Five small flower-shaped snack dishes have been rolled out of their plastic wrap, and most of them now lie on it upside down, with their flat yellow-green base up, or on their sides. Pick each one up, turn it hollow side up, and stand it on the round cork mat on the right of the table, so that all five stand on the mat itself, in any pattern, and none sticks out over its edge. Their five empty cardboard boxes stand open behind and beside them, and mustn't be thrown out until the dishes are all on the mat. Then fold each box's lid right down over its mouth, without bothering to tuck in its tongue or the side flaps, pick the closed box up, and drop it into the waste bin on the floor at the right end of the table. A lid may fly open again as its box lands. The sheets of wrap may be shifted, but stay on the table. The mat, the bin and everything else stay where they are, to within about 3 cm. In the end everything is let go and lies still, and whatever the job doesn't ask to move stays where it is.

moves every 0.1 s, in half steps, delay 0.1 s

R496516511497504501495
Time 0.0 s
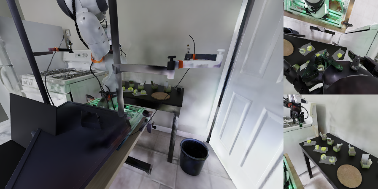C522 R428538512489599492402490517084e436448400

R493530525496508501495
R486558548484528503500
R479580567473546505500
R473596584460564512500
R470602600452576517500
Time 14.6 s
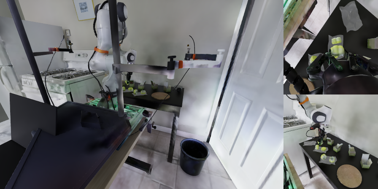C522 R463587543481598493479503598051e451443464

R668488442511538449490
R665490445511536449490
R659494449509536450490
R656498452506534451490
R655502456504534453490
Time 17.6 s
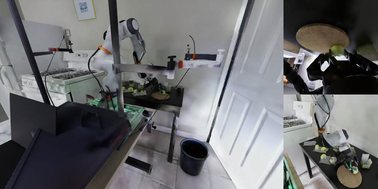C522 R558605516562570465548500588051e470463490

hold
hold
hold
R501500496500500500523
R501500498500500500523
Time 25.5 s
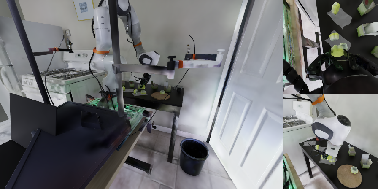C522 R503587508463590522553501585050e462442450

R575556467549516566490
R563580484541512552490
R549594498533506541490
R530584519524500527490
R515566535519496519490
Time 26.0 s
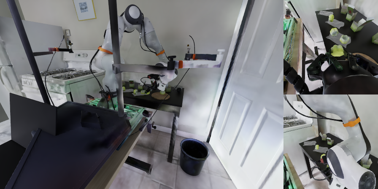C522 R514598495441565547564502577050e483454467

R508538545515496512490
R507516547514496507490
R510500546513498505490
R510502539512500502490
R507502534512500502490
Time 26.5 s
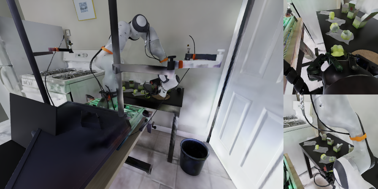C522 R514606496436561547562504578050e492465474

R505502534512502502490
R505502534510502501490
R505502534510500501490
R505502534510500501490
R505502534510500501490
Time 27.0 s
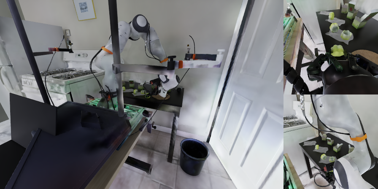C522 R515606496436560548562503578050e492465474

R504502527508500501490
R503500516
R502500507
hold
hold
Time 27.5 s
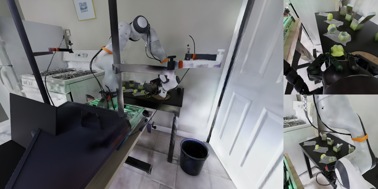C522 R515606500436558550562501578050e493466475

R499502502502500501529
R499502502502500501529
R499500502502500501529
R501498503502500501521
R501476504498500495513
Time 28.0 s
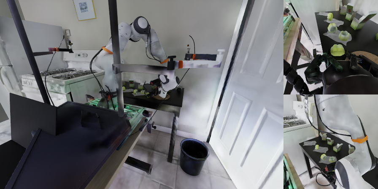C522 R515607500436558550562501578070e493466476

R502456505493502489505
R501442503478502471500
R496432501464502456500
R479432499452500443500
R468436502448500436500
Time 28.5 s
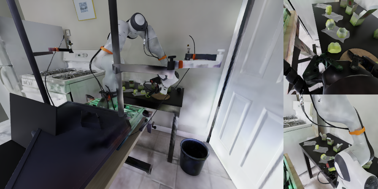C522 R520605500446572543562501578079e486460474

R460452501448502431500
R457468496448502429500
R459484490453502435500
R463494490459502440500
R472502490468502447500
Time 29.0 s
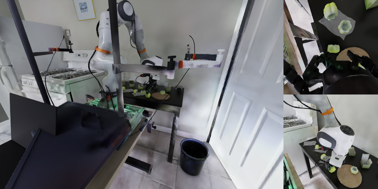C522 R519601500480597511562503579079e465446465

R475506492472502452500
R479512495468502451500
R482520496464502445500
R488526498459500441500
R496528499456498436500
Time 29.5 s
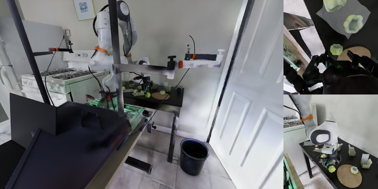C522 R517602499512598486563503577079e456445468

R509520499461496442500
R522510497468496451500
R527498496478498465500
R522490497488500481500
R511488498494502492500
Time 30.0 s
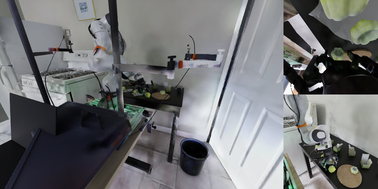C522 R515608499542584466563500578079e430459490

R503488499
R494490500
R492490499
R489492501501502503460
R487494502501500503460
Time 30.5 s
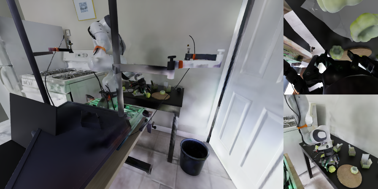C522 R518607498544582464563500578077e428461491

R487496502501500503460
R490498499501500503460
R493500496501500503460
R496502494501500503460
R498502495500500500460
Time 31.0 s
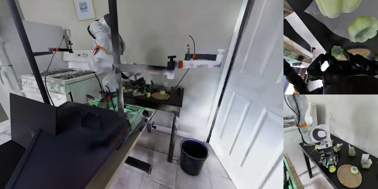C522 R516606499544583464563500577050e428460490

R499502496500498500460
hold
hold
hold
hold
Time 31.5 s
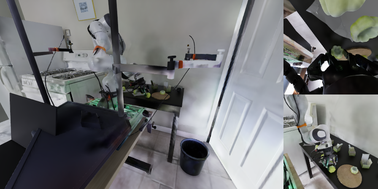C522 R516606498543583464563501577050e428459489

hold
R504484501502500501490
R506466502503500503490
R524450504517504519490
R538440507530506536490
R553446506541510552490
R561456506551510566490
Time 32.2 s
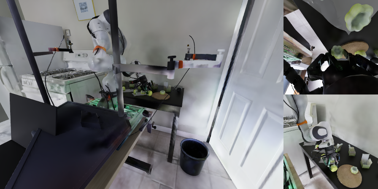C522 R521599498539586469565499576050e434454483

R561464513556512566490
R563462526560510561490e642460377
R569458534559510556490
R568460536556506553490
R577468535558506554490
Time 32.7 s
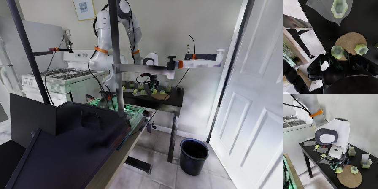C522 R532595496502600497572501569050e462444463

R586476534561506555490
R597484531565506556490
R607496528565508556490
R610514530566508554490
R609530533566506554490
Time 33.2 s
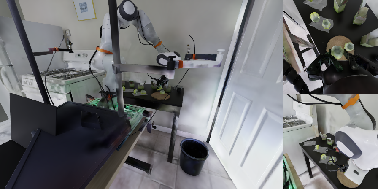C522 R545586498469587539578500563050e476450463

R597554538560504548490
R586572540551502541490
R561592544535500527490
R538600549522496516490
R522588548514496509490
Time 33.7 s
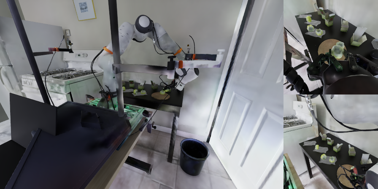C522 R559592499454561564582501558050e501469467

R513570547511496506490
R512548538511498504490
R513536530509500503490
R511530523510500501490
R510528520510500501490
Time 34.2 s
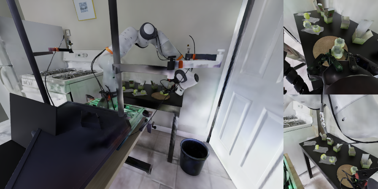C522 R560601503451559564580502560050e507478470

R510526520509502503490
R508524520509502503490
R508522520509502503490
R508520520509502503490
R508518520509502503490
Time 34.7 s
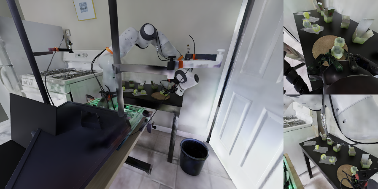C522 R560602503451559564580502560050e507479470

R508518520509502503490
R506518515509500503490
R503514510506500502490
R502508505
hold
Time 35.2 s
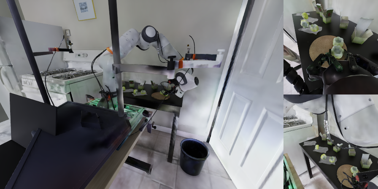C522 R561604506451556567581501559050e509482470

hold
hold
hold
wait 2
R499500497498500499524
R499500497498500499524
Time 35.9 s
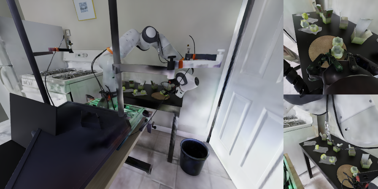C522 R561604506450555567581500559050e510483470

R498500499498500499524
R498500499498500499517
R503484491498500499509
R510468484
R510448478498498499500
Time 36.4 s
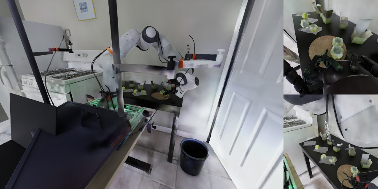C522 R561604506451556567581500559074e509482470

R507432473496494499500
R474428485491482495500
R444432498487472494500
R394446520479458487505
R356460537475446481505
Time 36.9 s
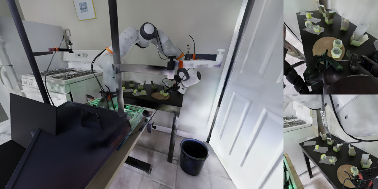C522 R561596504448560561575499566075e505476470

R331474548474438472500
R318480549476434466500
R313482546481434464500
R313482539485436463500
R330480528490446467500
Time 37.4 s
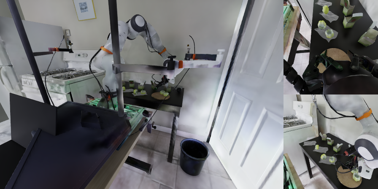C522 R533594516442577526544502590079e485462478

R347478521495454471500
R383478508498470480500
R413478500500484487500
R451482489500494494500
R474484483
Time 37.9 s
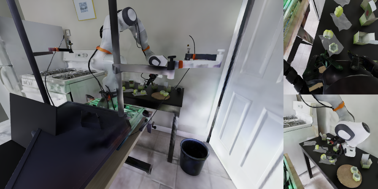C522 R509593524450586510520500598079e469452475

R489488482
R493490485
R494492485
R496492486
R495492490
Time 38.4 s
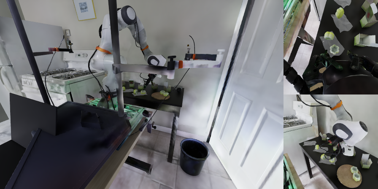C522 R508592523451586510519500598079e467450473

R496492494
R497494497
hold
hold
R503504499
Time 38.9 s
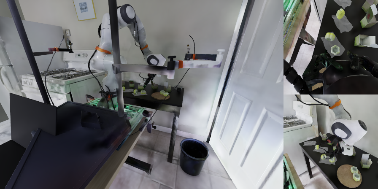C522 R507591522451587510520500598079e467449471

R502504501
R504504501
R504504501
R504504501
R504504501
R504504501
R504504501
R504504501
R504502501
hold
R503500503
R503500503
hold
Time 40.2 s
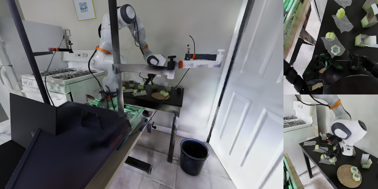C522 R507591521451587509520501598079e467449471

hold
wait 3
R493518502
R489538502
R482566504
R476590509
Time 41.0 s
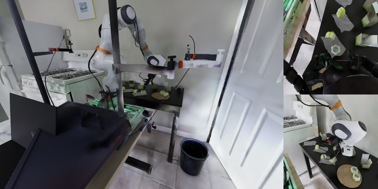C522 R507593522451587509520501598079e467450473

R477586507
R480576504
R490546503
R498522506
R503504510
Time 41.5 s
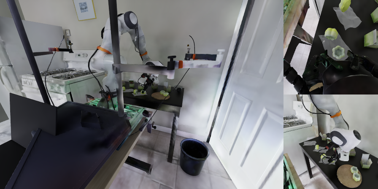C522 R503606521451587507519503598079e469456481

R502498511507500498500
R501498511506500500460
R498498506504500499460
R497498503503500499460
R497498501502500501460
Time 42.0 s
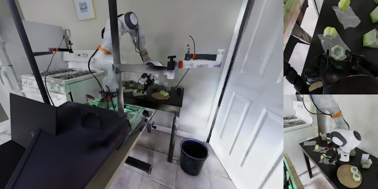C522 R503607523451587509519501598063e470456482

R496498499500500500460
R496498499500500500460
R497498497500500500460
R497498497500500500460
R497498497500500500460
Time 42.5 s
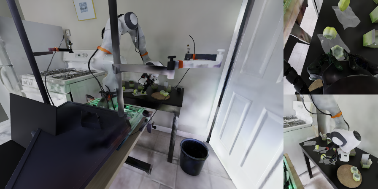C522 R503607523451587509519500598045e470456482

R497498497
R497498497
R497498497
hold
hold
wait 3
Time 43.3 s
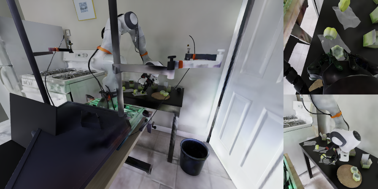C522 R503607522451587509519500598045e469456481

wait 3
R502482501
R504464499
R528440493
R551420482
R593414469496498505490
R627414461496498507490
